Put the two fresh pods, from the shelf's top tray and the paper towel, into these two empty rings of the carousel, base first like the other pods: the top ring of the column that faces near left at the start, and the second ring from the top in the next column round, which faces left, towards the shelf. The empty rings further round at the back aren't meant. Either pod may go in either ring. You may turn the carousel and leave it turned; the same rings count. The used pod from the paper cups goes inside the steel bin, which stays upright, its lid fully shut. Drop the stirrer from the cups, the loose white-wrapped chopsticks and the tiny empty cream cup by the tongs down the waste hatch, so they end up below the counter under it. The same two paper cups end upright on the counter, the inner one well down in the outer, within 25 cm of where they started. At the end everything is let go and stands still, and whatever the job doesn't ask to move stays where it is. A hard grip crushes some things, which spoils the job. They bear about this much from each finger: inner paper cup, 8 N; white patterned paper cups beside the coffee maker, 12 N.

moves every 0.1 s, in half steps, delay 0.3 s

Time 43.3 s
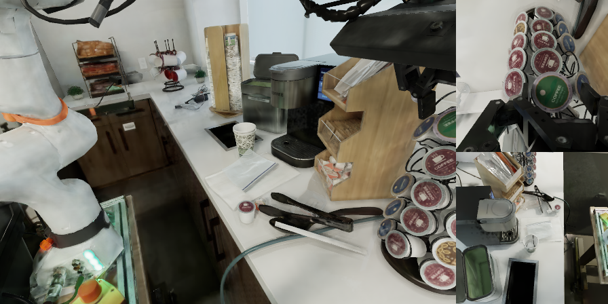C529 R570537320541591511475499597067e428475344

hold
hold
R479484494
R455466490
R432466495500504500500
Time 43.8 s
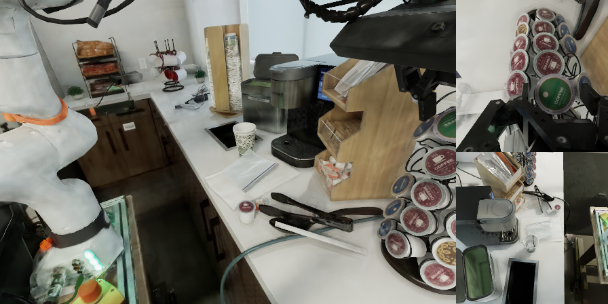C529 R569537319541591511475500597067e427474344

R415470501499506502500
R409502522500510506500
R412532538501514509500
R417554547502518511500
R425566549500520511500
R431568550497522509500
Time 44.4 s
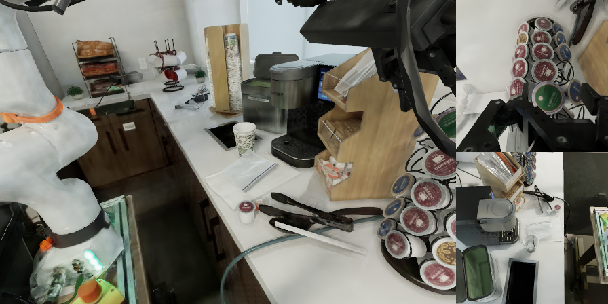C529 R559533318541591510477500597067e418471346

R434566548495522509500
R449546535494518506500
R450542533494518506500
R448544532494520506500
R445550535493522508500
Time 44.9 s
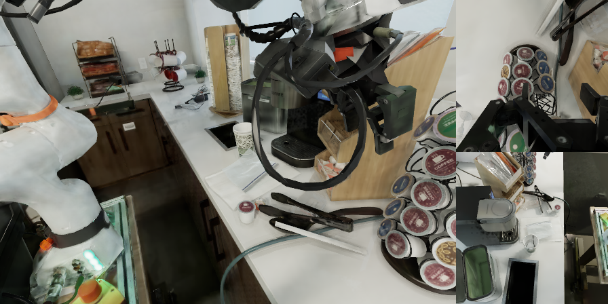C529 R547544326536593510486495599067e409468350

R458540529492518505500
R457542531492518505500
R454542534492520504500
R446550538494522506500
R458538529494516504500
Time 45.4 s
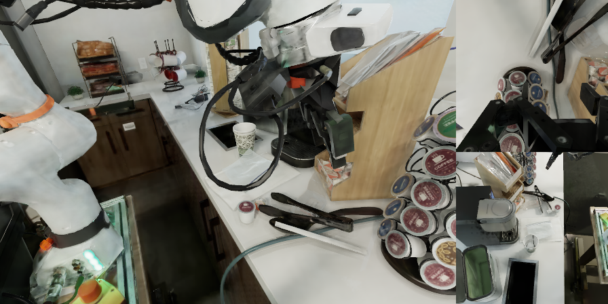C529 R536554334531595506496495600067e402467353

R457538531494516504500
R454540532492518504500
R450546537492520505500
R461536531492516504500
R461536533492516504500
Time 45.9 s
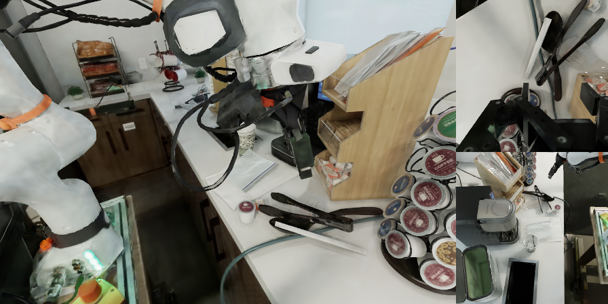C529 R527563340527596504504494600067e397466355

R458538534492518504500
R452546538494520506500
R463536531492516504500
R462536533493516502500
R460538534493518502500
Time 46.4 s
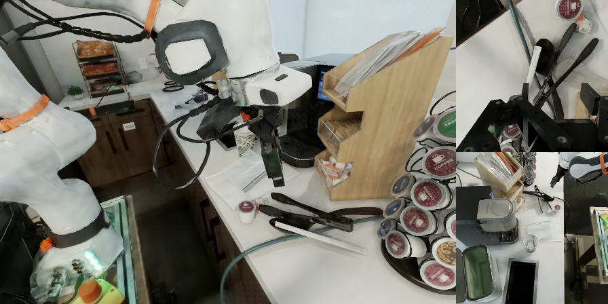C529 R517573347522598502514495599067e393466358

R457542538494518504500
R465534532493516502500
R471528528493514502500
R477522523494512500500
R481520523494510500500
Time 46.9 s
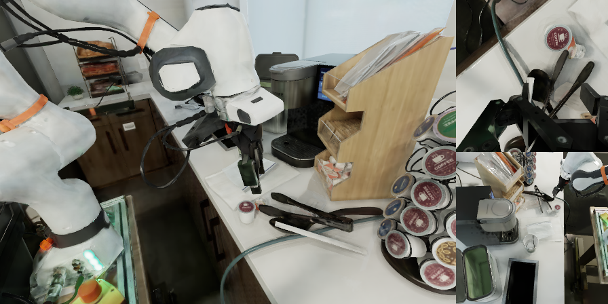C529 R507583354517599500524496597067e390466360

R486516521494510500500
R491512520494508500500
R496506518494508498500
R499504515494506498500
R501502515494506498500
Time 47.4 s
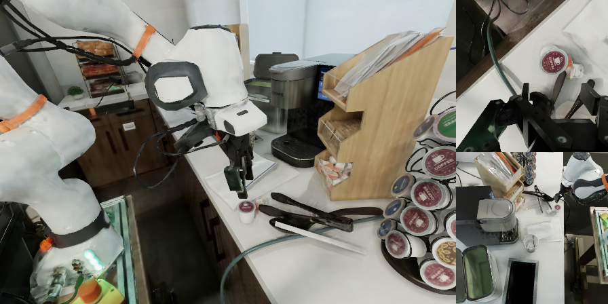C529 R500589358513599498529498596067e388467361

R501502515494506498500
R501504515494506498500
R504500512495504496500
R507496509495504496500
R512494509495502496500
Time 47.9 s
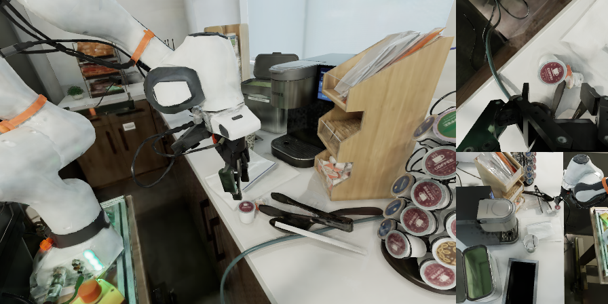C529 R497591359512599498532499595067e388467362

R514492509495502496500
R514490509495502496500
R514490507495502496500
R512492507
R509494503
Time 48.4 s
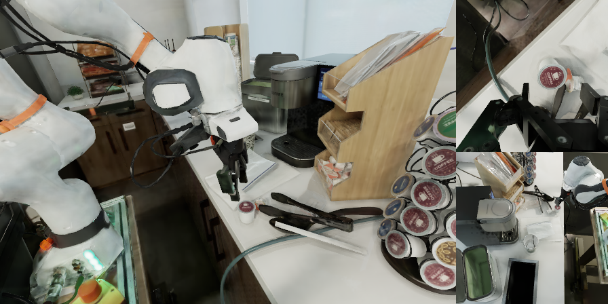C529 R497592360512599497533499594067e388467362

R508496501
R506496500
R506498500
hold
hold
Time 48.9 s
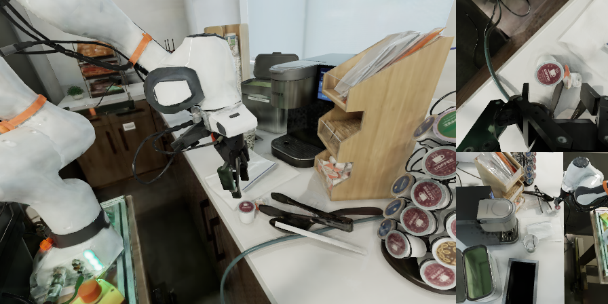C529 R498591361513599495534500594067e387467362

hold
hold
hold
hold
hold
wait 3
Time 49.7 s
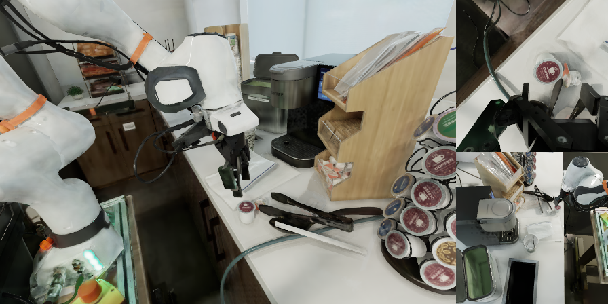C529 R498591361514599495534500594067e388467362

hold
R497498497
R499510497505496517500
R501522496508490531500
R508532496512486543500
R517540495516482550500
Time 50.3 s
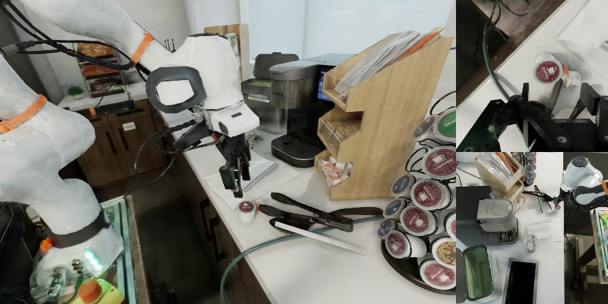C529 R498591361513599495534500594067e390467361

R522546497517482553500
R523548500519480554500
R525550503519480554500
R521550506518480551500
R519538507514486537500
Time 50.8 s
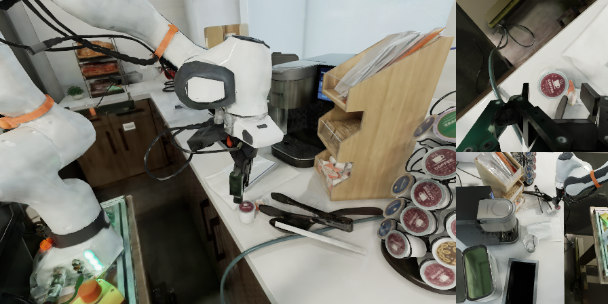C529 R497595360490599500529503596067e402467358

R514534507511490523500
R505526508509492512500
R497518508506492506500
R493514508504492506500
R491512507505494504500
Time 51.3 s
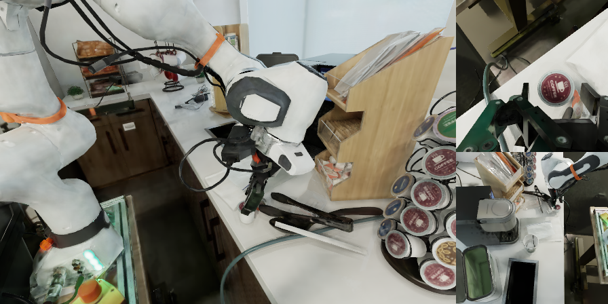C529 R499604360462592506521502598067e426473351

R493512508505494504500
R493514508505494504500
R495512509503494503500
R497508508504494501500
R500504506504494501500
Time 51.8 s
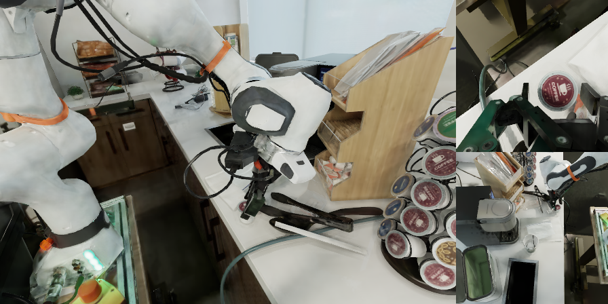C529 R498607360459591507520501598067e429475350

R500500506504494499500
R500498506503494499500
R500498506
R500498506
R500498506
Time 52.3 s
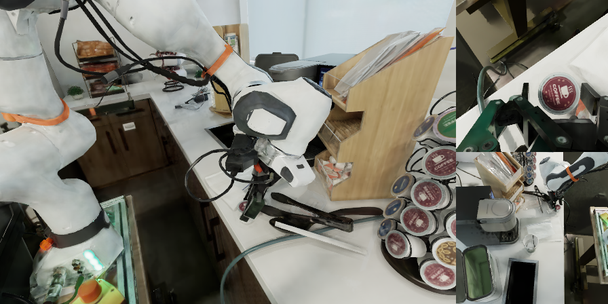C529 R498608360458591507519501598067e430476349

R499498504
hold
hold
R500498500500502500460
R500498500500502500460
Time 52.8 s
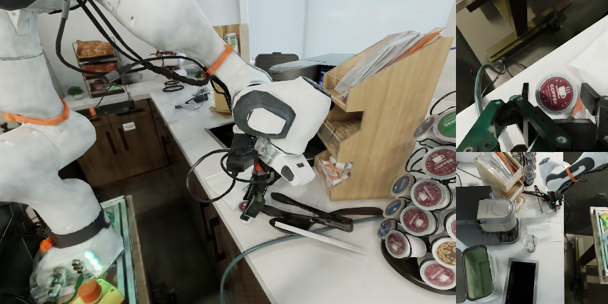C529 R498608361458591507516500599067e430476350

R499498502500502500460
R499498502500502500460
R499498504500502500460
R499498502500502500460
R499498502500502500460
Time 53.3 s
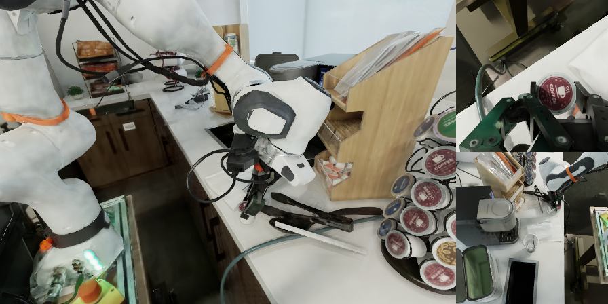C529 R498608360458591507516500599049e430476350

hold
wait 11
R497464501
R498426499
R512400496499500491490
R529386491498500482490
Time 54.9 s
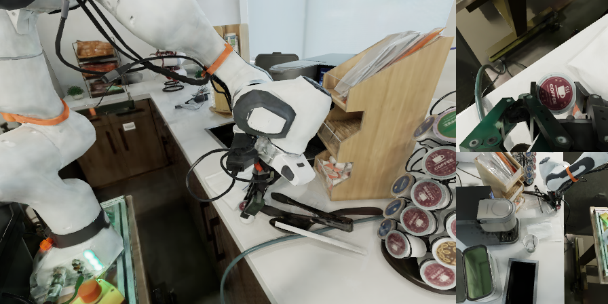C529 R498608361458591507517500598049e429475350

R547392483494500470490
R558404476492502463490
R570418472490502456490
R582428468488504451490
R585436465487504447490
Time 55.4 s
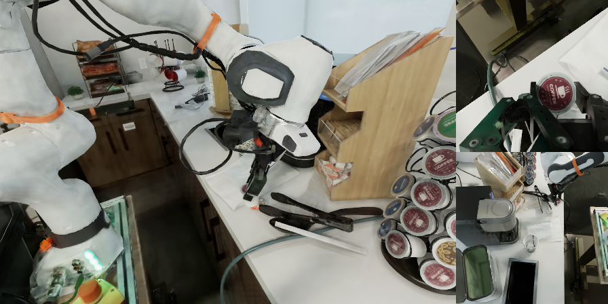C529 R502591360466594506519501598049e420471352

R584440462486504446490
R583442460484504445490
R581442457481504446490
R583442453481504446490
R585442454479502446490
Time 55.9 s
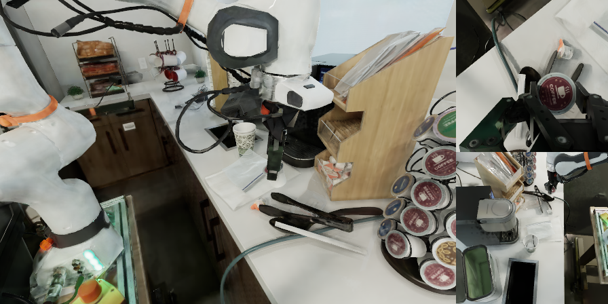C529 R517576356495600502523499597049e408468355

R587444453479502446490
R587444453479504448490
R589444453480504448490
R588444455480504448490
R587454459483502453490
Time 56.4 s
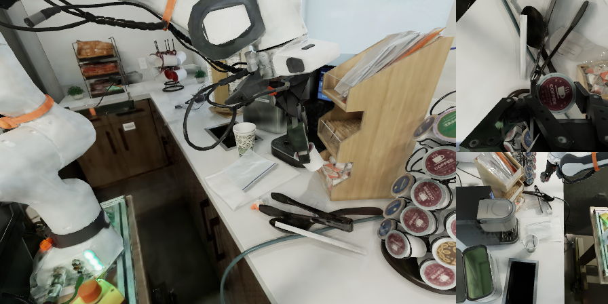C529 R534563350528596493526499596049e402467356

R581468465485500460490
R571482475488498468490
R566502481492496480490
R560514488494496487490
R557518491496496492490
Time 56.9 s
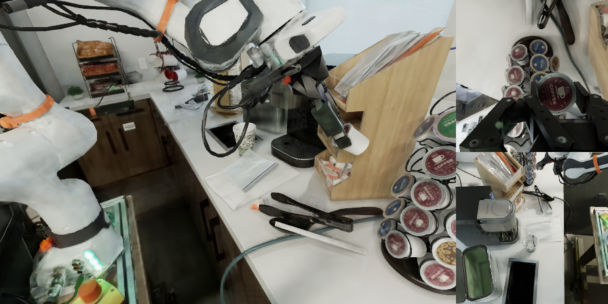C529 R548551343553583483531499595049e402467356

R556516493496494494490
R553514494496494494490
R549512494496494494490
R547512494496494494490
R544512495498494495490
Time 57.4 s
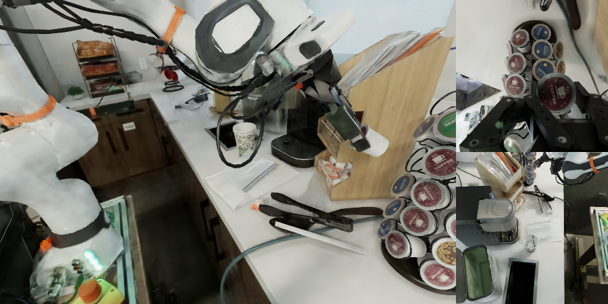C529 R554552340558579481532499595049e407467354

R544512495498494495490
R539510497497494497490
R532510499497494497490
R527508501497494497490
R525508501495494496490
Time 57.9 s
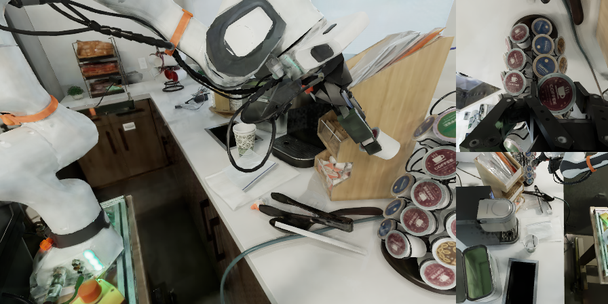C529 R558553338558579481532499595049e410468353

R523506502495494496490
R523506502495494496490
R521508501497494497490
R515506499
R509504499
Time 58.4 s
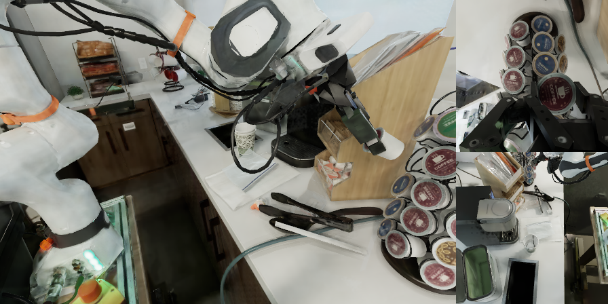C529 R559553338559578481531500595049e412468352

hold
hold
R497496501
R496496501
R496498501
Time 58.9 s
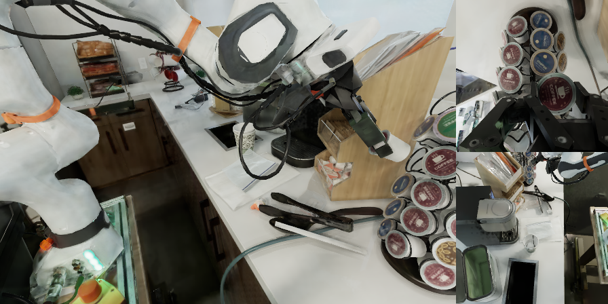C529 R562555338560578482529500596049e415469351

R494498500
R494498500
R494498500
R494498500
R494498500
R494500500
R494500500
R494502500
R494504500
R494504500
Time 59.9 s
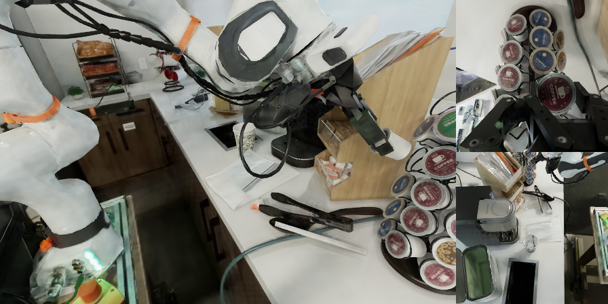C529 R562554338561577482529500596049e414469351

R496504501
hold
hold
hold
hold
R509506499500502500490
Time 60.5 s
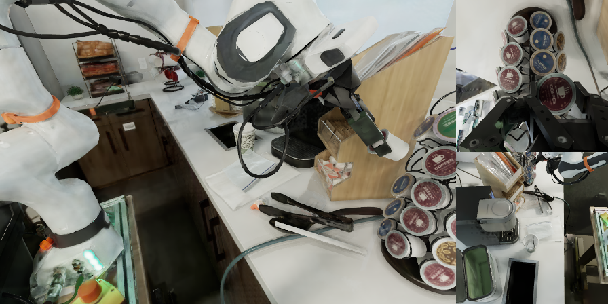C529 R562554339560577481529500596049e414469351

R518510498
R518512498
R525514494502506501490
R531516492504506501490
R531512492504506499490
R532512488
R533510486
R533510484
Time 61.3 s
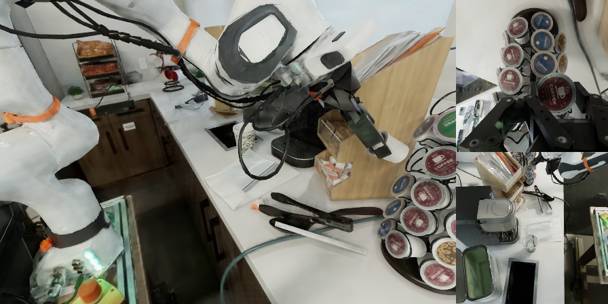C529 R562555338560578481529501596049e415469351

R535508485
R532508488
R529506491
R527504495
R525504496
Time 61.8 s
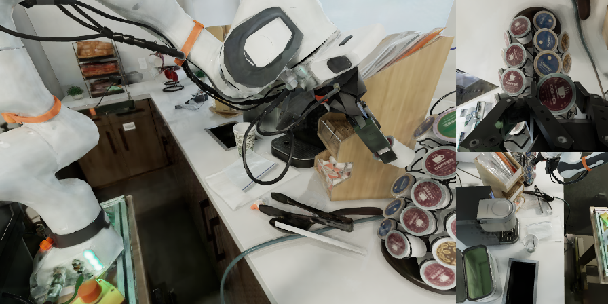C529 R563557336560578481530501595049e417470350

R524502498
R522504497
R520504497
R516504497
R509502499
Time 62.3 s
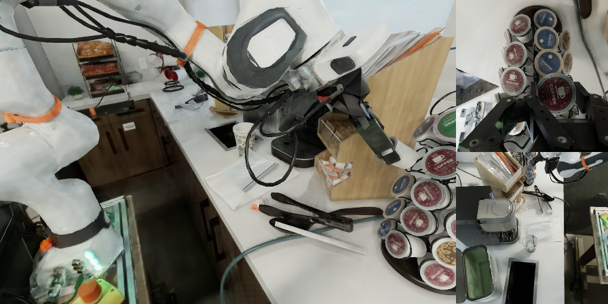C529 R565557336560578481530501595049e418470350

hold
hold
R496496501
R496498501
R496498501
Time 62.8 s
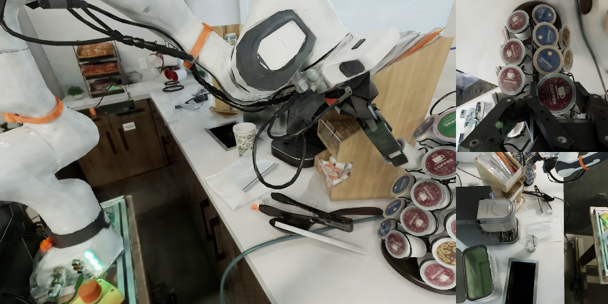C529 R567558335560578481531499595049e420471348

R496498501
R496498501
R496498501
R496498501
R496498501
R496498501
R496498501
R496500501
R496502501
R496502501
R496504501
R500506500499508502490
R504506499499518502490
R511506500499526502490
R520506499501530503490
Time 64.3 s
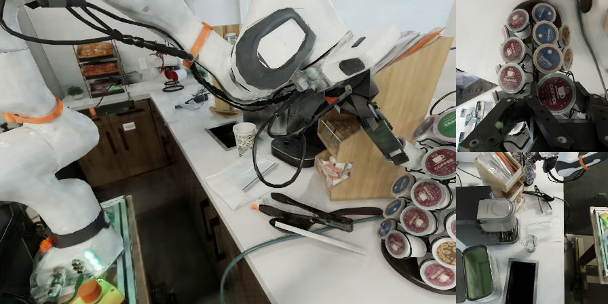C529 R567557335560577481531499595049e420471349

R526508499503530503490
R533512497503528503490
R538514495503520503490
R541518492503512503490
R539518491503506503490
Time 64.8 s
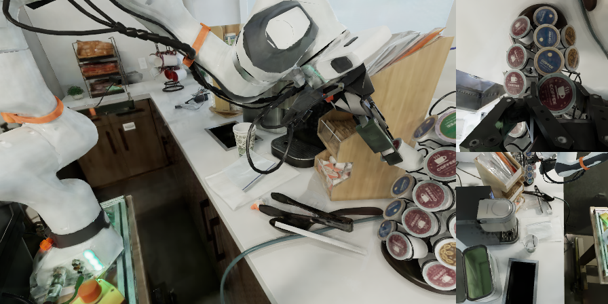C529 R566558335555578471545501589049e421471349

R535516491
R529512496
R526510499
R523508502
R521508501
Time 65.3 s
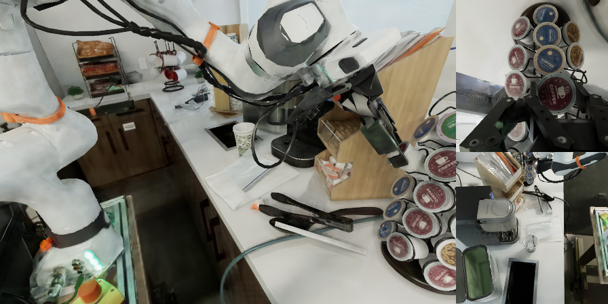C529 R569559334552579468551501586049e424473349

R518508502
R515506501
R508504501
hold
hold
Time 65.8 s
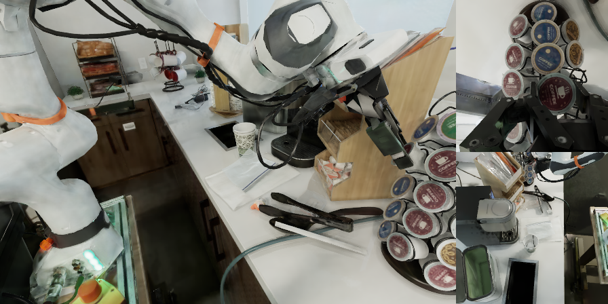C529 R571560334551580468552501586049e426474348

R496498501
R496498501
R496498501
R496498501
R496498501
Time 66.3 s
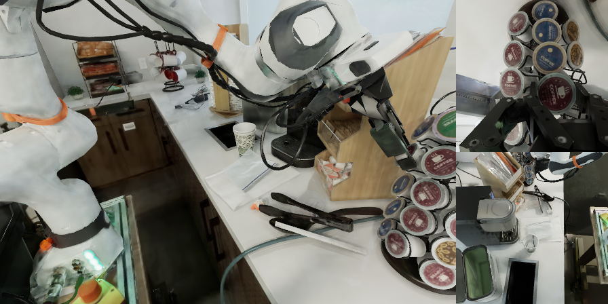C529 R572560334551580469552500586049e428474348

R496498501
R496498501
R496498501
R496498501
R496498501
R496498501
R496498501
R496500501
R496502501
R496502501
R496502501
R496502499
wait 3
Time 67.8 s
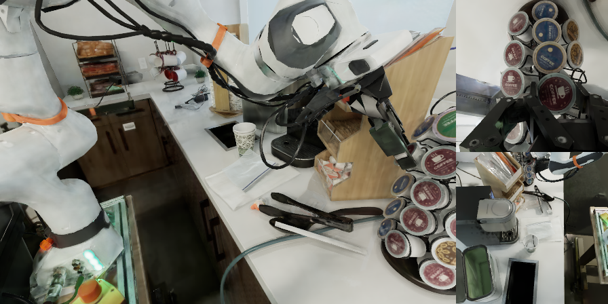C529 R572560334551580469552500585049e427474348

hold
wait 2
R502500501500498500517
R502500501500498500517
R502500501500498500517
R502500501501500498511
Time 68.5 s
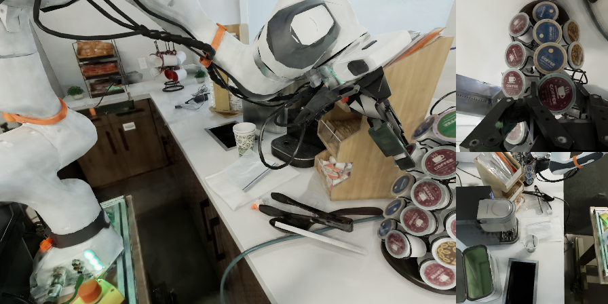C529 R572560334551580469552500585049e427474348

hold
hold
hold
hold
hold
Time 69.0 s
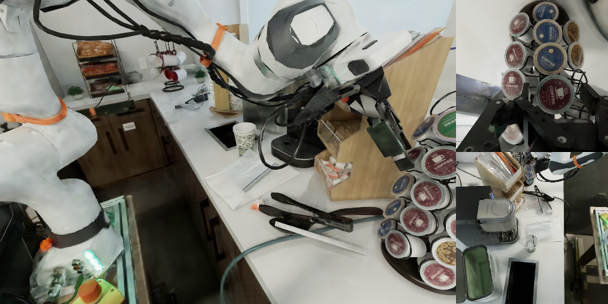C529 R572560334551580469552500586066e427474348

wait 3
R481484510
R462468522
R445468529503498503460
R435472532507496505460
R433508520514490514464
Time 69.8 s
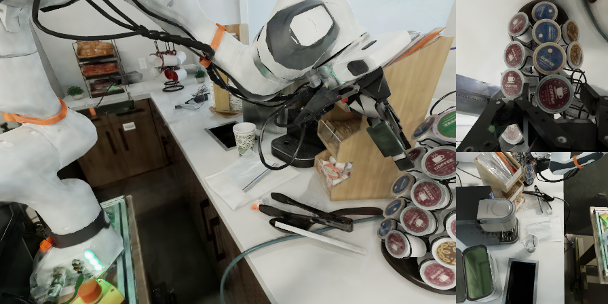C529 R571559334552580469551500586066e426474348

R434544506520484520473
R443572494526480522483
R450588484530476524492
R467572484524480517500
R473572486524478517500
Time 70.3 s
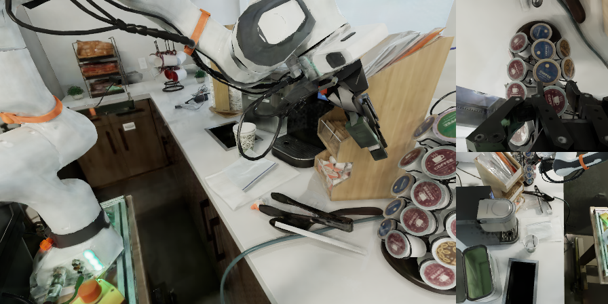C529 R561559338548585478549495587030e418470351

R477576492526478518500
R484568498522480516500
R480576497525478520500
R477582498528476523500
R482568502525478520500
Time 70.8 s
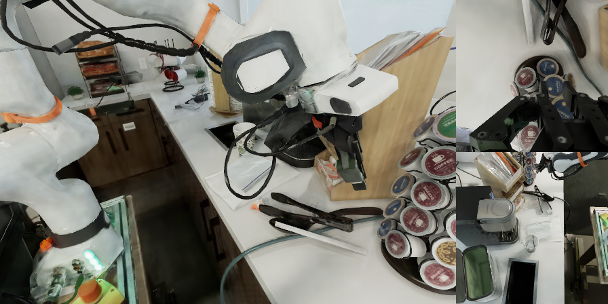C529 R553572334539592497541485590026e419471349

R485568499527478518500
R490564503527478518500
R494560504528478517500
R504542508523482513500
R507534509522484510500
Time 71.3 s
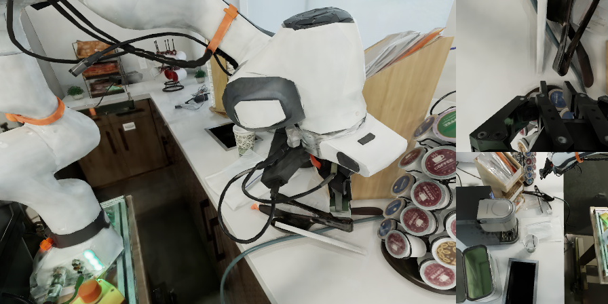C529 R546586331528595513535477591026e424473345

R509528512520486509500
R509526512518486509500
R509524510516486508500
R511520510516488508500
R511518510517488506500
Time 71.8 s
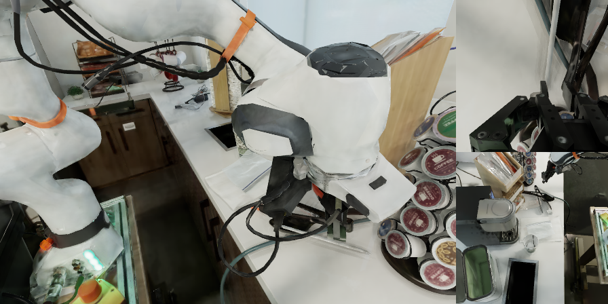C529 R542594330520595524531471590026e429476340

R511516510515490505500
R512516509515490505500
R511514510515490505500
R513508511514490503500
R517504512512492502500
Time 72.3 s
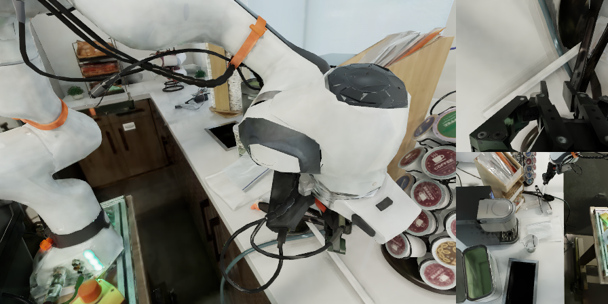C529 R540599329515594529529467590026e431478338

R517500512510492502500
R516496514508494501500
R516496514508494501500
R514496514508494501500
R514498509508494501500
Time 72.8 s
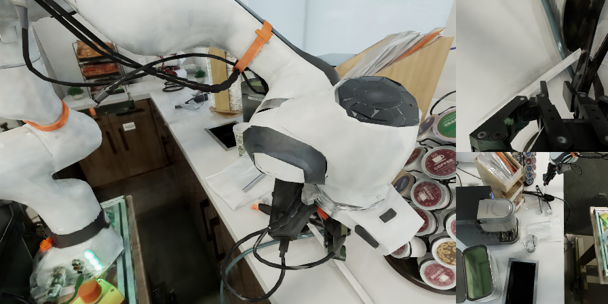C529 R540601329513594532529466589026e433479336

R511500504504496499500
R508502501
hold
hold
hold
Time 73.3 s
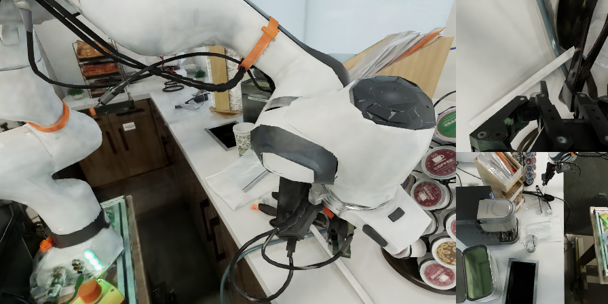C529 R542600330512593535526463589026e434480335

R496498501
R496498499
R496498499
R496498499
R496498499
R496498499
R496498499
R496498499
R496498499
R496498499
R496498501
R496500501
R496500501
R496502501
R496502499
